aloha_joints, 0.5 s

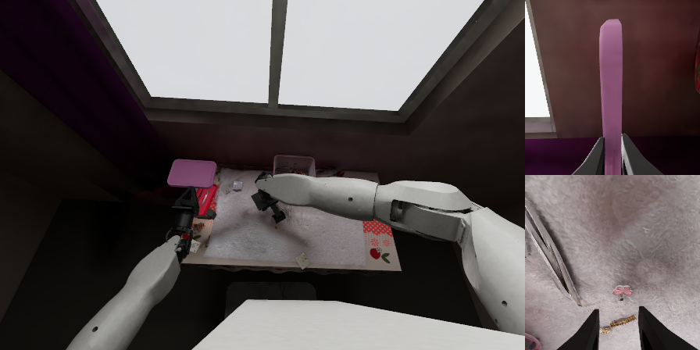R joints -50 -20 96 77 67 44 53, 467 40 37, 5 -2 -100, -50 87 -4, 27. L joints -21 37 -19 -92 -54 14 -31, 477 322 147, 100 -5 -1, -1 0 -100, 12. Torso joints -170. Base. Head 0 62. Camera 160 60 878, 47 0 -89, 1 -100 1
[-0.363, 0.644, -0.340, -1.606, -0.936, 0.251, -0.533, 0.13, -0.870, -0.349, 1.681, 1.349, 1.163, 0.769, 0.929, 0.30, -0.170, 0.000, 0.000, 0.000, 0.000, 1.077]

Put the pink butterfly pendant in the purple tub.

[-0.363, 0.644, -0.340, -1.606, -0.936, 0.251, -0.533, 0.00, -0.863, -0.339, 1.687, 1.327, 1.179, 0.768, 0.909, 0.31, -0.170, 0.000, 0.000, 0.000, 0.000, 1.076]
